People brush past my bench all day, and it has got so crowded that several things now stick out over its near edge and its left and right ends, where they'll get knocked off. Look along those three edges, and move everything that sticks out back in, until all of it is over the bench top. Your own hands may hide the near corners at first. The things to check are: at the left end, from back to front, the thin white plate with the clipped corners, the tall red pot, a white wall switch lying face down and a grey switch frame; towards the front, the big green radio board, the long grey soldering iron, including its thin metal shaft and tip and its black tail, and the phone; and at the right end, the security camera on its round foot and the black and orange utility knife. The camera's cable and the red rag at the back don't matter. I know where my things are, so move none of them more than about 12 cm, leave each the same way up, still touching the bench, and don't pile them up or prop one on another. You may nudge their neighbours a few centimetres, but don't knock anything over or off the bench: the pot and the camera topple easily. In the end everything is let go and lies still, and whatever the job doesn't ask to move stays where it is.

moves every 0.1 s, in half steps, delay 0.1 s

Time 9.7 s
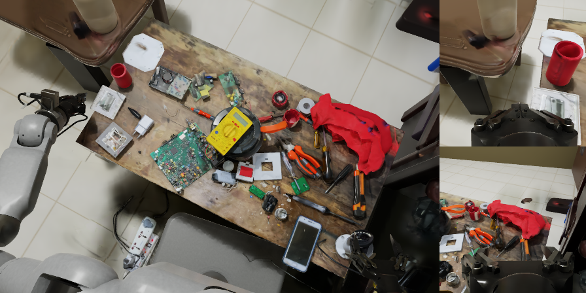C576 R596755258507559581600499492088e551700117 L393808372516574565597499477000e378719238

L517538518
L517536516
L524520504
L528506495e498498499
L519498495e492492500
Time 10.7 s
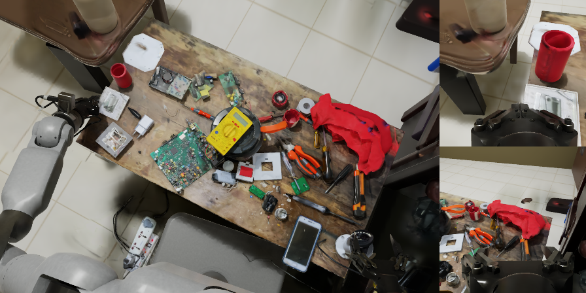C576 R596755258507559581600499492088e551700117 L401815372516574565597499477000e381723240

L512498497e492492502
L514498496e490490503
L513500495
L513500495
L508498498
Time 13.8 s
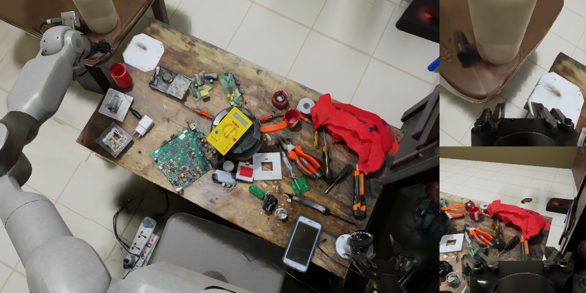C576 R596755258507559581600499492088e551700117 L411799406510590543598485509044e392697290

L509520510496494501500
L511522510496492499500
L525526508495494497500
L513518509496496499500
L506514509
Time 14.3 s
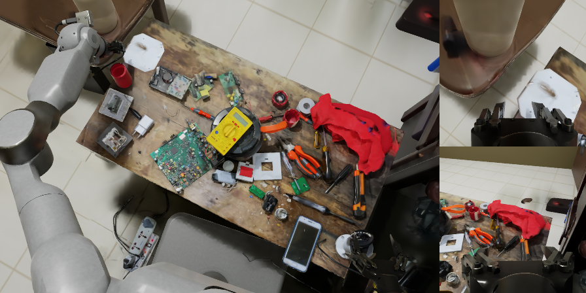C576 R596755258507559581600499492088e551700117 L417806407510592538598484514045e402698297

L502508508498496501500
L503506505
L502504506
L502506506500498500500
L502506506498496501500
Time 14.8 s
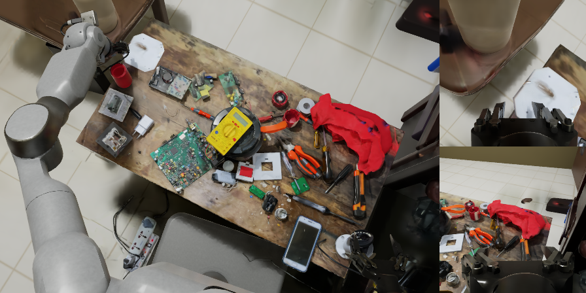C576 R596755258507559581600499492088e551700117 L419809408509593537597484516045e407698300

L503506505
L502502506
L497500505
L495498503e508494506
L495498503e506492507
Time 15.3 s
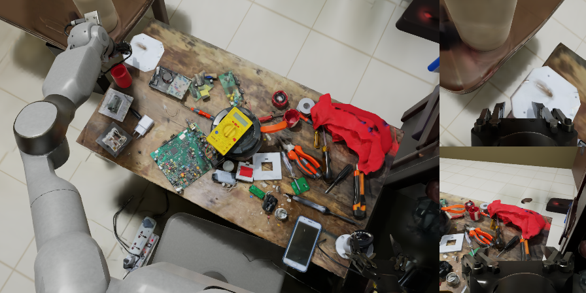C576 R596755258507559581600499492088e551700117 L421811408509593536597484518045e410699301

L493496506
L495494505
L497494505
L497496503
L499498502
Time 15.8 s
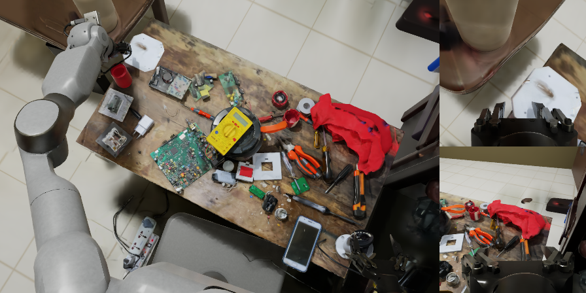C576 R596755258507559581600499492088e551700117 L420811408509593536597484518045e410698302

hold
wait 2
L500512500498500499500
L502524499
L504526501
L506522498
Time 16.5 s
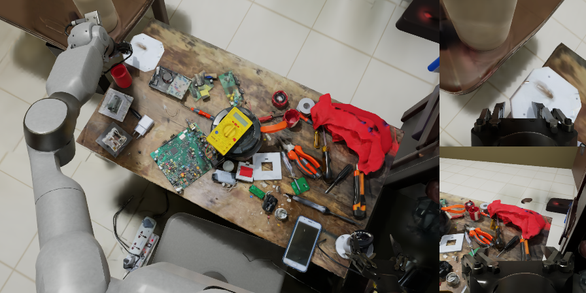C576 R596755258507559581600499492088e551700117 L421813409510593536597483518045e414699303

L510512499
L513506501
L517502502
L519500503
L524498506
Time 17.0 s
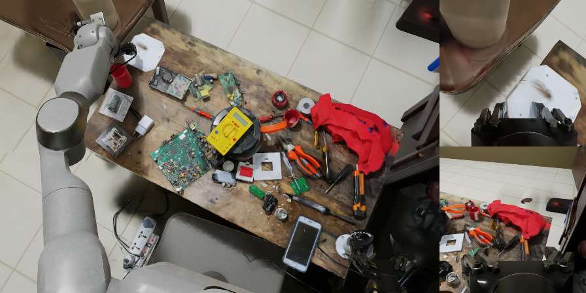C576 R596755258507559581600499492088e551700117 L424815410509593535597484518045e419701304

L529498507
L524500506
L522500505
L513500503
L511500503
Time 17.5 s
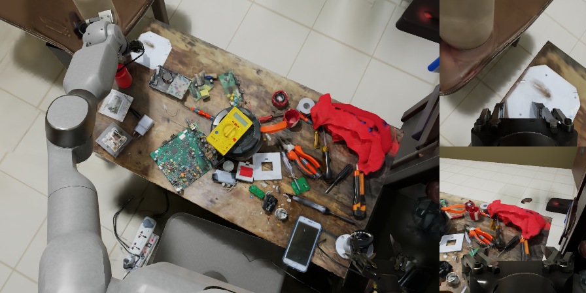C576 R596755258507559581600499492088e551700117 L430814411509593535597483518045e423701305

L511500503
L515500502
L511500501
L509502502
L511502501
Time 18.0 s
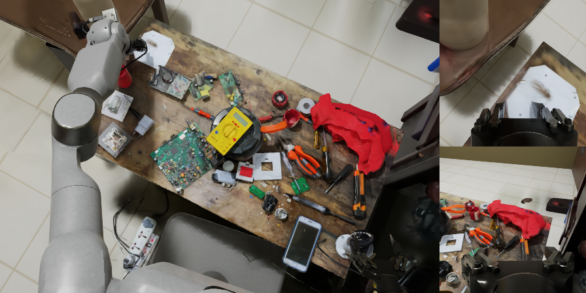C576 R596755258507559581600499492088e551700117 L432814412509593535597484518045e426701306

L515502500
L513502501
L508502500
L504502499
hold
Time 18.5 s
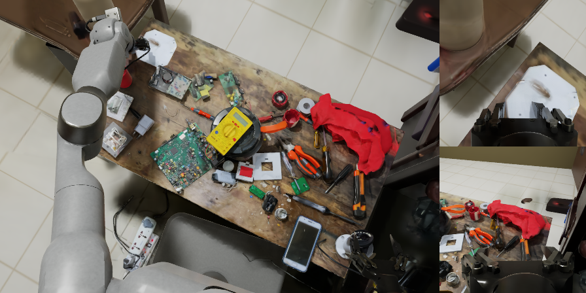C576 R596755258507559581600499492088e551700117 L434814413509593536597484518045e428701307

L501502498
L503502497
L503502497
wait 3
R497506503498494499491 L495488495
R492512508493490496491 L490476492
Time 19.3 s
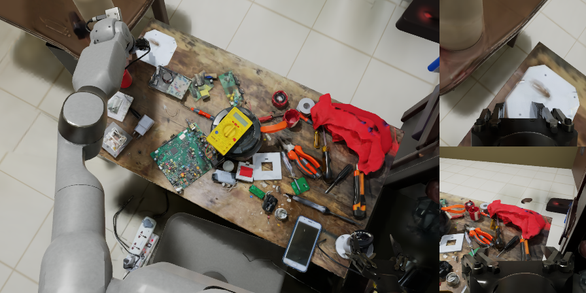C576 R596755258506559580600499493086e553699117 L434814413509593535597484518045e427699307

R487524514490482492486 L485450491
R482528519487476491490e594478513 L490434486504502499500
R489520513490484494494e577474509 L500450492
R488520509490486494490 L497458482509504502500
R486526510488482493491 L486452471514506505500
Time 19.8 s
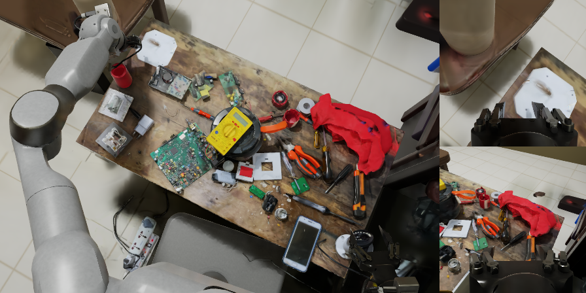C576 R593760262499566575599493508070e569696119 L430803409508593537597485517045e407690303

R487524514490480492494 L473442461514508507500e406444458
R487526514490480492490e580474529 L479444460516508506521e421446457
R487528512488480493491e585468534 L483448457516510506521
R486528510488480493494 L474450455514508507515
R493516506493490496500 L487468472507504504500
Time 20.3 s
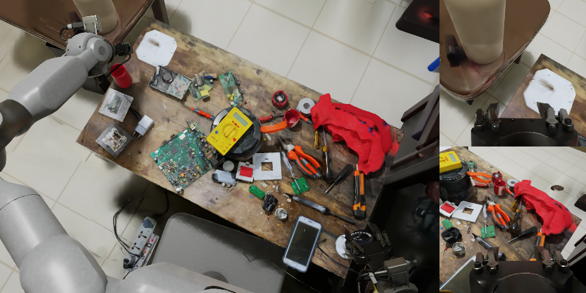C576 R589767265491574567596488527056e588691126 L422790401504587550599490510064e387679292

R494516508493488496491e551476530 L486472471509506504522
R490524511490482494491e572466545 L474462463514506507521
R490528509488480493493 L459458453514506507515
R493518506493490496500 L484474471509506504500
R492518508492488494491 L483476467509504504500
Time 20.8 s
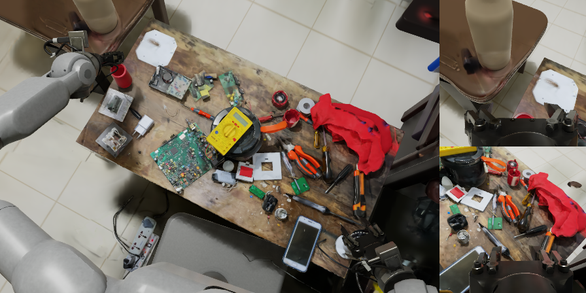C576 R587772267486579560590486540046e603685137 L415781392502581558600494504086e375673280

R488526511488480493491e571456568 L472468458514506507500
R493524512490480492494e574448576 L461472454512504507500
R492532510487478489500 L475482461509504504500
R487540512482472488500 L482484470509504502500
R490540517482470488500 L489494480
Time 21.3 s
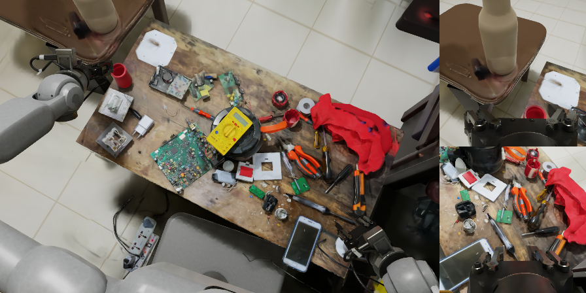C576 R583778270482586548581485557038e618673157 L409774384501575567600499500087e368668270

R495544514482470486500 L496500493
R491552504479468485500e516412703
R487548507480470487500
R491542513484472488500
R491536513487476491500
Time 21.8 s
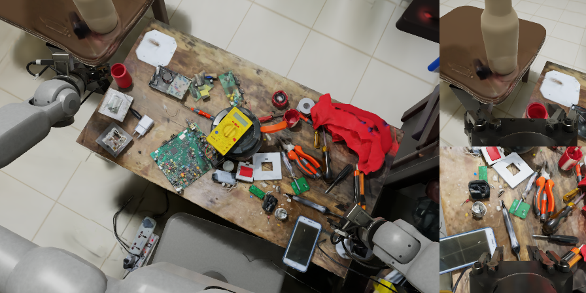C576 R580789274482594528560488579038e628648205 L408773382501574567600499499087e367668267

R494528508488482493500
R496522509490486494500
R496518507493488496500
R495516505495490495500
R495514505495490495500
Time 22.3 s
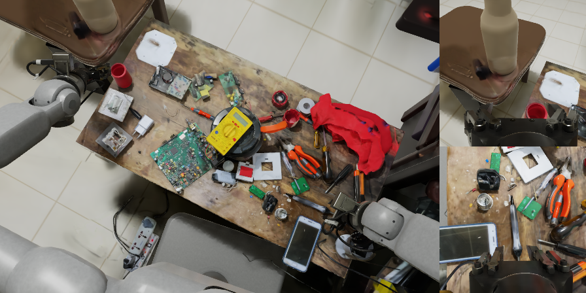C576 R579795276484597517547493588038e624647223 L408773382502574567600499499087e367668267

R497512505495492497500
R501508504
R499508502498494499500
R497508503495492497500
R495508505497494497500
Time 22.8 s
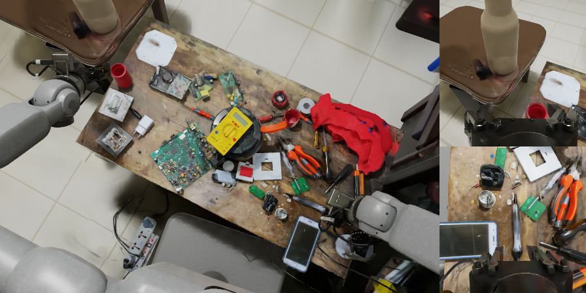C576 R578798276485598512541495591038e622648229 L408773382502574567600499499087e367668267

R499506504
hold
hold
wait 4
R499516502
R497534505
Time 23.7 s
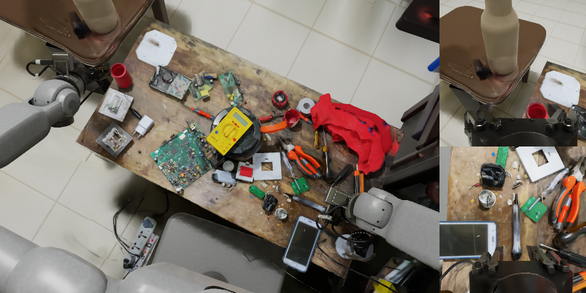C576 R578799277486598511539495592038e621648232 L408773382501574567600499499087e367668267

R497542505
R500540506
R500534506
R499526504
R499520504500500500494
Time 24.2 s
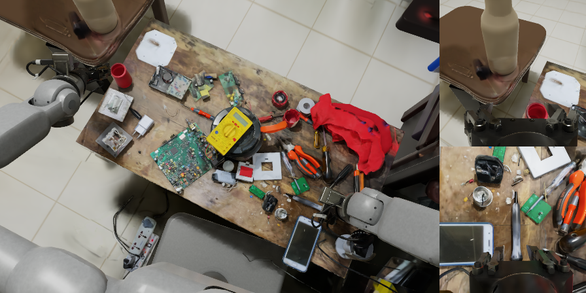C576 R577808278486598511539495592038e619655237 L408773382501574567600499499087e367668267

R499516504500500500494
R499514502
R499512502
R498512501500500500490
R499510502500500500490
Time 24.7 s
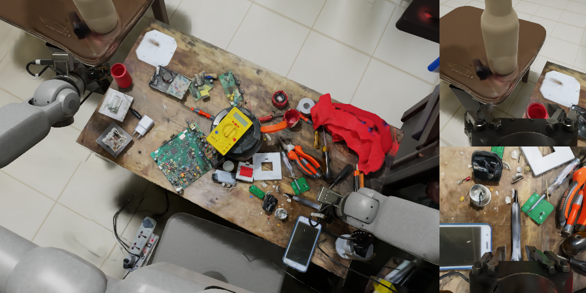C576 R577812279486598511539495592031e618659240 L408773382501574567600499499087e367668267

R498512501500500500493
R499508502
R498502501501500502483
R499500502501500502483
R502500499500500500490
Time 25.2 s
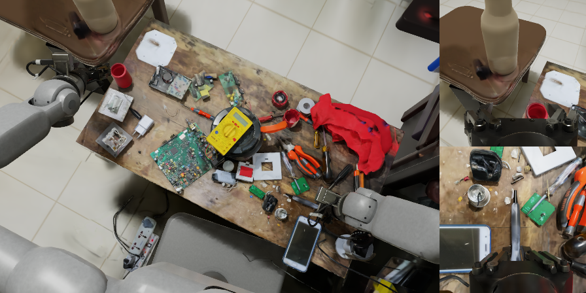C576 R576814279486598511539495592016e618660241 L408773382501574567600499499087e367668267

R502500499500500500492
R502500499500500500492
R501500498500500500492
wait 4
R503500505
R505500511
R505498511
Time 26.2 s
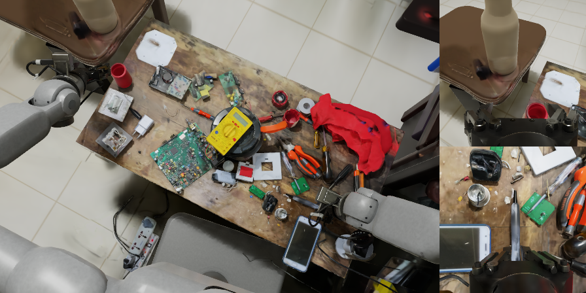C576 R576814279485598511539496592015e618660240 L408773382501574567600499499087e367668267

R508498514
R508500514
R504500514
R504500514
R503500512
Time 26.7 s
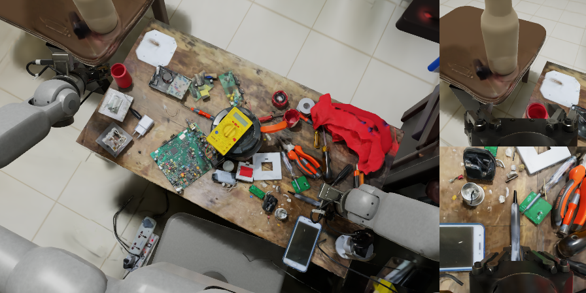C576 R578814282486598511539495592015e617660241 L408773382501574567600499499087e367668267

R502500508
R502500508
R502500506
R500500506
R499500504
R499500504
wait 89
R502500501
R503500503
R503500503500502500514
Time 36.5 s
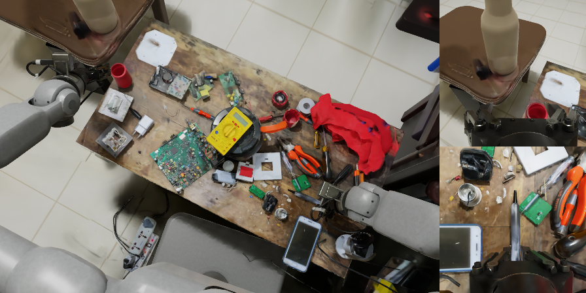C576 R578814283486598511540495592015e617660242 L408773382501574567600499499087e367668267

R503500503500502500511
R503500503500500500508
hold
hold
hold
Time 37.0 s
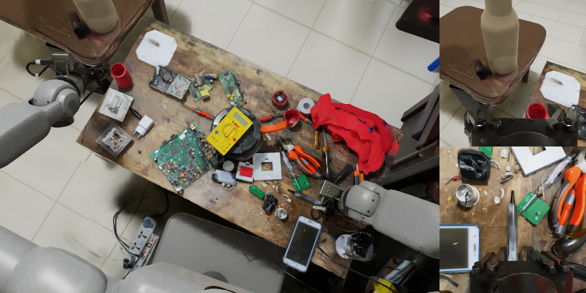C576 R578814284486598511540495592025e617660241 L408773382501574567600499499087e367668267

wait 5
R501480498
R501458498
R500438494502502499500
R496432486502504501500
R490442476510514506500
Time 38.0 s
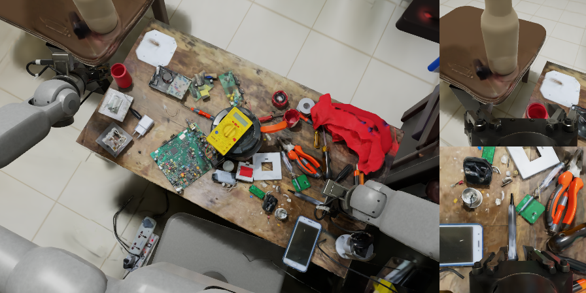C576 R579807283486598512540495591025e619655238 L408773382501574567600499499087e367668267

R484454471519524510500
R476464455520528513500
R472464456520530513500
R472464456522530513505
R472462456522528513505
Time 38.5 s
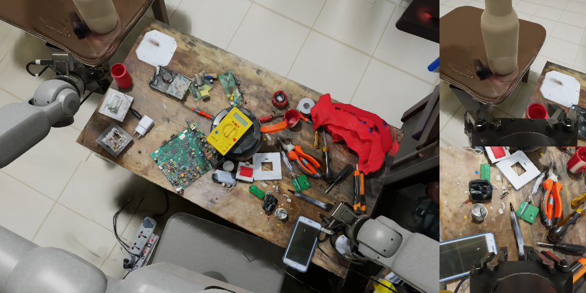C576 R576794275483593533561484577026e627653210 L408773382501574567600499499087e367668267

R472464456521528515506
R473464460522528515500
R475470459522528513500
R472474458520530513500
R475480461520530513505
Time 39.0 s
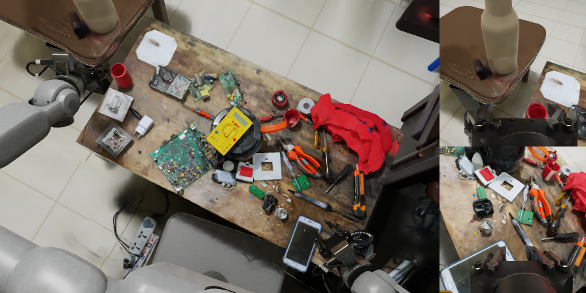C576 R570786264485582555581478555032e627661176 L408773382501574567600499499087e367668267

R475484461522530515505
R478496454516530512506
R476504448509532512500e475530451
R474506455503534512500e456546427
R475514451495536512500
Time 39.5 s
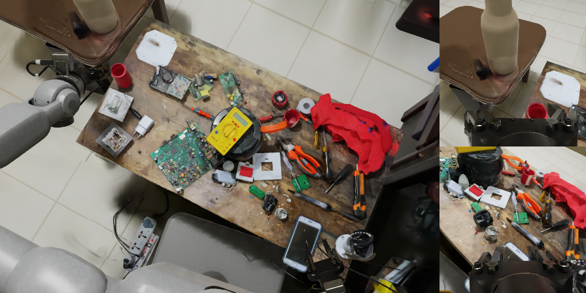C576 R565784253495571570595481526038e619670154 L408773382501574567600499499087e367668267

R476520455495536512500
R475528453493536512500
R477538450492538510500
R477544452492538510500e410556431
R477546452492534510500
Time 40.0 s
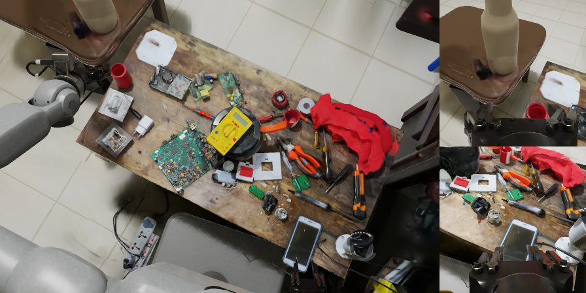C576 R560790242509575565600490497038e603683136 L408773382501574567600499499087e367668267

R483540459494530508500
R488530470495522505500
R490524478497518505500
R491522480497516505500
R491520480497514505500
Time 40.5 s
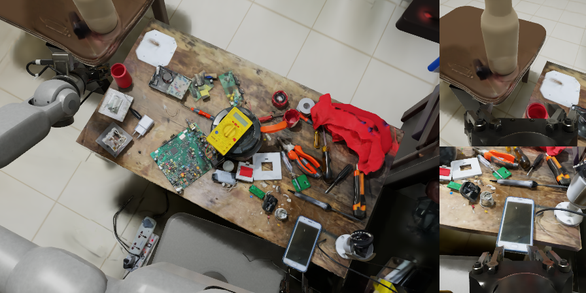C576 R555800232519579558596497472038e585692125 L408773382501574567600499499087e367668267

R496514485499512502500
R496512486499510502500
R496510491499506502500
R497510490499506502500
R497508490499508502500
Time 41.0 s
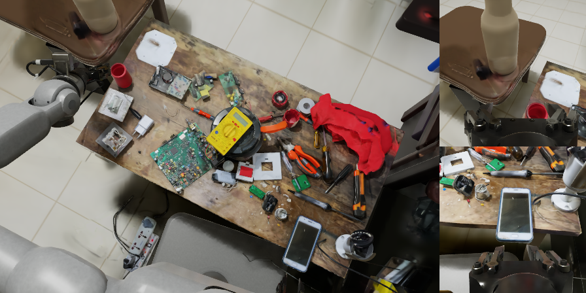C576 R554803228522581555593499464038e580694123 L408773382501574567600499499087e367668267

R495508489496506501500
R495508489496506501500
R498506494
hold
hold
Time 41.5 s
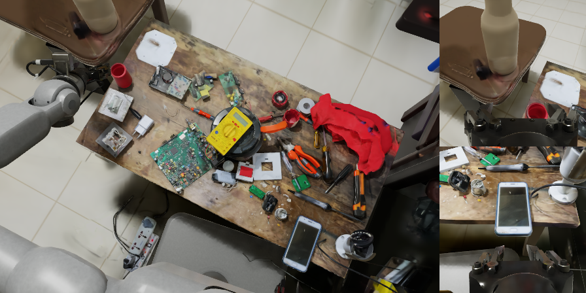C576 R553805226523582553592499460038e577695122 L408773382501574567600499499087e367668267

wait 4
R502516508
R504532515
R507540519
R507540519
R510524524
